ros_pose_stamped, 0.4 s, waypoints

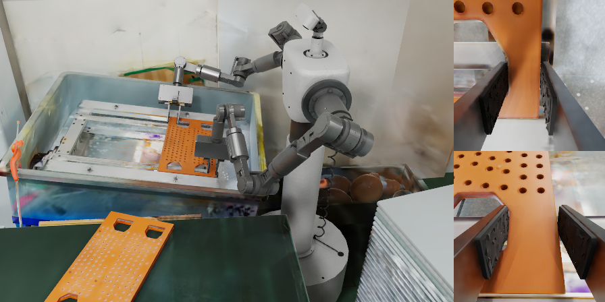R 547 -412 -20, 17 75 -64, 99 -13 12, 40. L 387 -25 -50, 10 -13 -99, -98 13 -12, 26. Camera 504 1620 1180, -9 -82 -56, -99 11 0
right_pose: {position: {x: 0.5465, y: -0.4120, z: -0.0198}, orientation: {x: -0.662, y: -0.617, z: -0.352, w: 0.239}}
right_gripper: {position: 0.0396}
left_pose: {position: {x: 0.3872, y: -0.0254, z: -0.0503}, orientation: {x: 0.656, y: -0.750, z: 0.082, w: 0.004}}
left_gripper: {position: 0.0260}

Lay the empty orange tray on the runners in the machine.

right_pose: {position: {x: 0.5474, y: -0.4122, z: -0.0243}, orientation: {x: -0.661, y: -0.616, z: -0.354, w: 0.242}}
right_gripper: {position: 0.0000}
left_pose: {position: {x: 0.3879, y: -0.0255, z: -0.0528}, orientation: {x: 0.657, y: -0.750, z: 0.078, w: 0.000}}
left_gripper: {position: 0.0000}
